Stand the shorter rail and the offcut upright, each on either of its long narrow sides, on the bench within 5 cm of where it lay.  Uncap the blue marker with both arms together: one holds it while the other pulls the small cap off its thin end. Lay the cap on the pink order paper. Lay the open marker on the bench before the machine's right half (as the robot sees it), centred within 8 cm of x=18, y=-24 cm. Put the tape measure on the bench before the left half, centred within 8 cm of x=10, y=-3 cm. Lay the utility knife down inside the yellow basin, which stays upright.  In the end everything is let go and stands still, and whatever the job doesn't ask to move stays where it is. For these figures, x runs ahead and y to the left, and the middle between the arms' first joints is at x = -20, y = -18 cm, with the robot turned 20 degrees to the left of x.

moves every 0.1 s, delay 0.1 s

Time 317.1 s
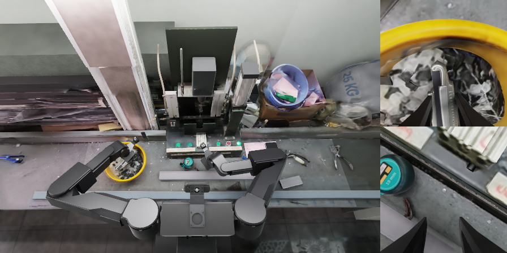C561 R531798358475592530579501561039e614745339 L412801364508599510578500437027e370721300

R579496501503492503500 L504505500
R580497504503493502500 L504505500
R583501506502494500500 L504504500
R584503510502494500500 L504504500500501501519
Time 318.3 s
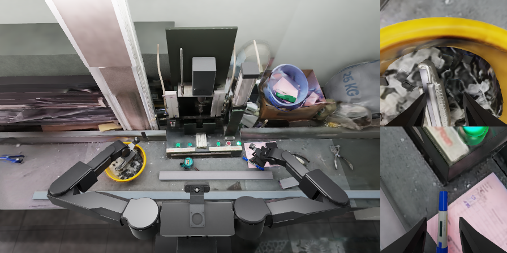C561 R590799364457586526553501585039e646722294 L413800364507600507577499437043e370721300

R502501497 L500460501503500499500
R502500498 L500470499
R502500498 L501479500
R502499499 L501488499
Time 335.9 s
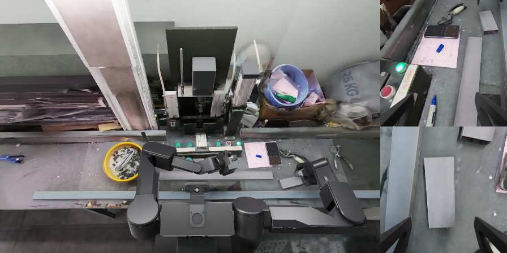C561 R651797333474596495481500598075e647710276 L559775349578555530526515405072e450755358

R501499498
hold
hold
R498504499500500500493
R495508498500499500493
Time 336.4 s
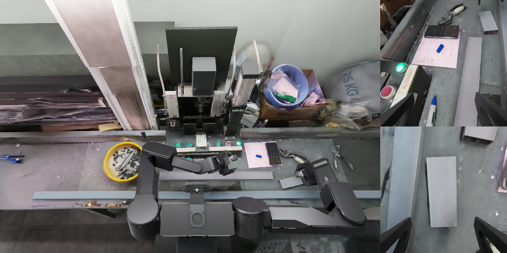C561 R651797333475597495481500598074e647710276 L559775349578555530526515405072e450755358

R487517497500498501500
R482523497
R482528497499497502500
R484530499500497502500
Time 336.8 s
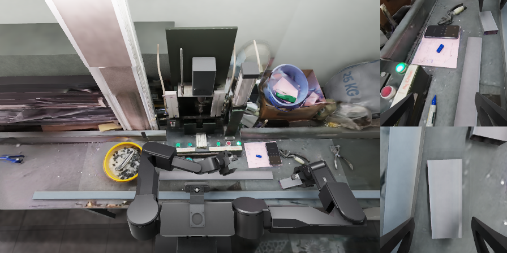C561 R648804330477597494479501598068e647711278 L559775349578555530526515405072e450755358

R487528502
R490523501499499503500
R495515503
R498510504
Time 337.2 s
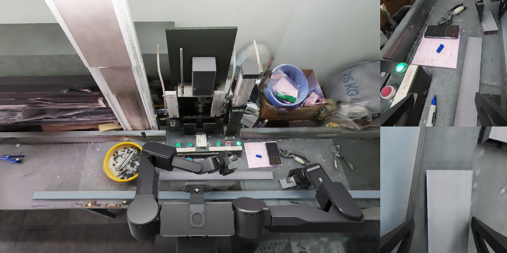C561 R645812329476597493476501597068e647713280 L559775349578555530526515405072e450755358

R498507504
R497505504
R497505504
R496505504
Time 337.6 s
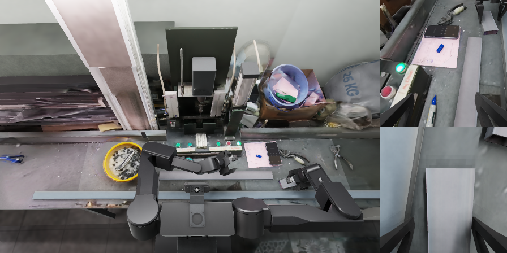C561 R646812330476597493476501597068e647714280 L559775349578555530526515405072e450755358

R496505504
R496503503
R499501501500501501460
R500500501500501500460
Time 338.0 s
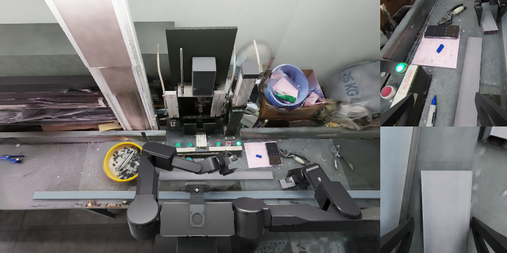C561 R645814330475597494477500597055e647715281 L559775349578555530526515405072e450755358

R500500501500500500460
R499500501500500500460
R500501501500500500460
R499500501500500500460
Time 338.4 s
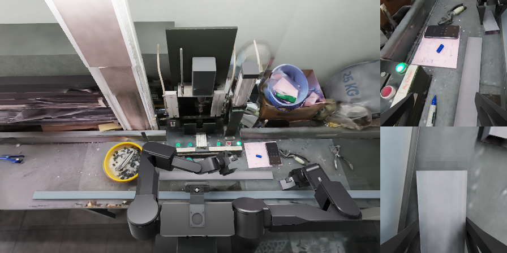C561 R645813330475597494477500597050e647715281 L559775349578555530526515405072e450755358

R500497501
R500494501
R500486502
R501477502
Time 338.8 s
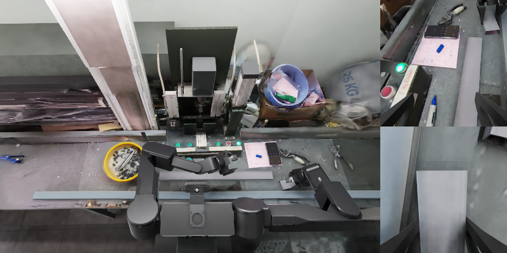C561 R645813330474596492478502597050e647715281 L559775349578555530526515405072e450755358

R495469507503499501490
R489463512504499503490
R474466519503498507490
R461472525504497510490
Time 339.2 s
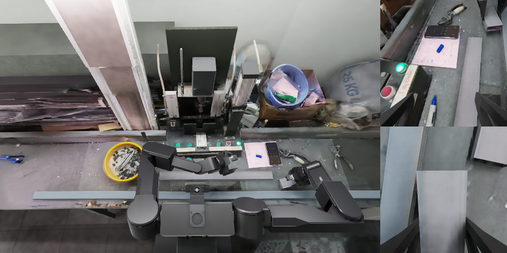C561 R640805331469595490478503598050e647714280 L559775349578555530526515405072e450755358

R444478532505496514490
R430483535503496518490
R429484536504495518490
R432483536504495518490
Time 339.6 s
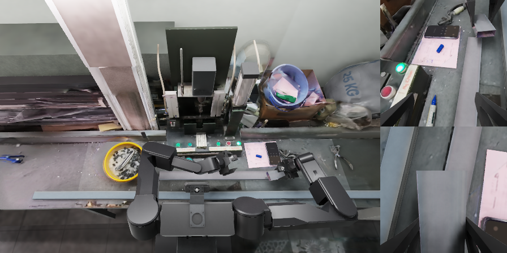C561 R615799342448585490476497597050e647721285 L559775349578555530526515405072e450755358

R436481533504496517490
R435481534504497517490
R444481526503498513490
R451479522503499511490
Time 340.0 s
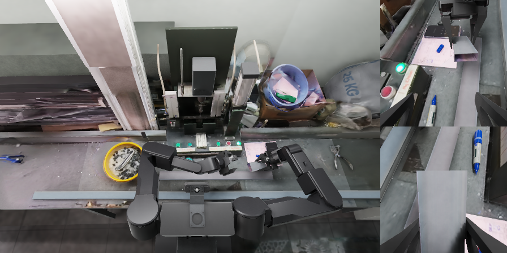C561 R591795351432572488474492596050e645731294 L559775349578555530526515405072e450755358

R466480513503499507490
R476481507503500504490
R487484503503500501490
R493487501503499500490e501486502
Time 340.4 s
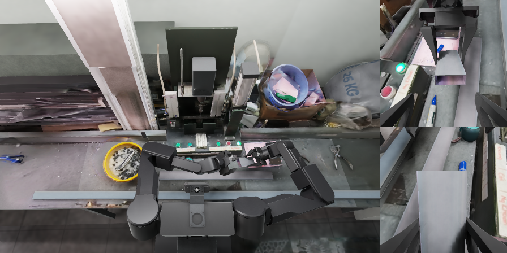C561 R578790354425565488475489596050e643736300 L559775349578555530526515405072e450755358

R496491501e502486501
R500493497
R504495499
R504495499
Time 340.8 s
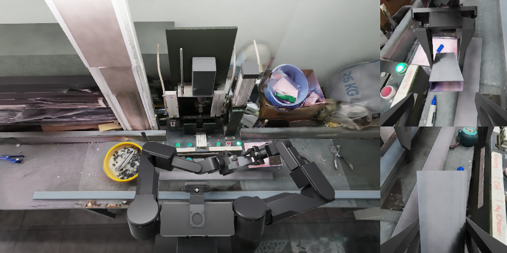C561 R575788355425565488474488596050e643735302 L559775349578555530526515405072e450755358

R504494499
R505494500
R504495500
R501498500
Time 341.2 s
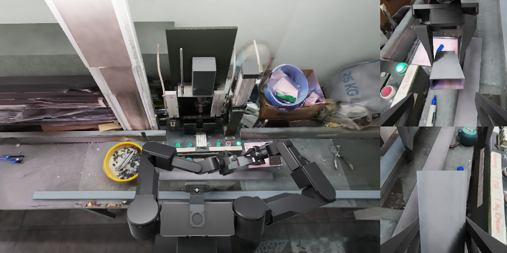C561 R576787355425565488474487596050e643734301 L559775349578555530526515405072e450755358

hold
hold
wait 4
L504503501
L508506502
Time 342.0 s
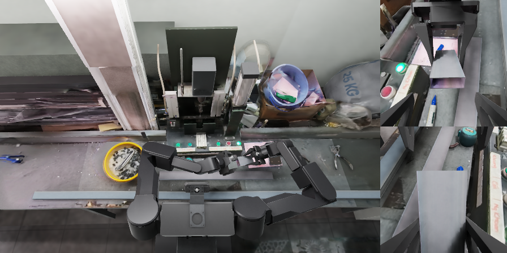C561 R576787355425565489474487596050e643733301 L559775349578555530526515405072e451755358

L517513504
L526520506
Re501491501 L523520506
Re501489501 L515518505
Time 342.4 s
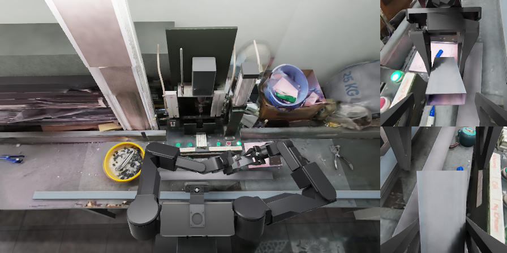C561 R575787355425565489474486596050e644733301 L567778351579554530526514405072e455757358

R502499498 L506512505
L503508503
L502505501500500502460
L502505500500500502460
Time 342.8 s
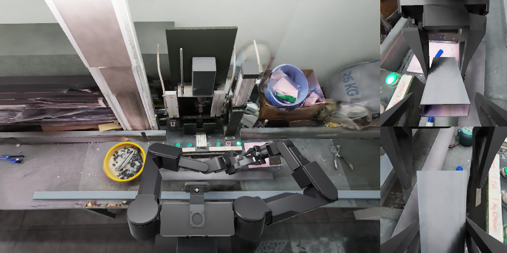C561 R576786355425566489474486595050e644731301 L568780352578554530527514405065e457757358

L502504501500500501460
L503504501500500501460
L502504501500500501460
L501503501500500501460
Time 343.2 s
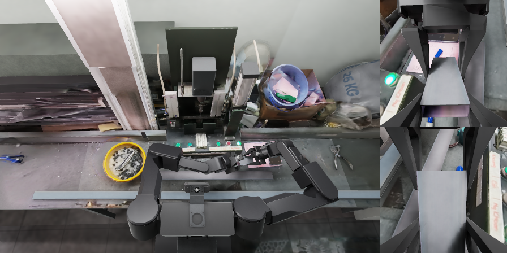C561 R576787355425566489474486596050e644731301 L568780352578555530526515405049e457757358

R498500501500500500524 L500503501
R498500501500500500524 L500503501
R498500500500500500522 L500502501
R499499501500500500505
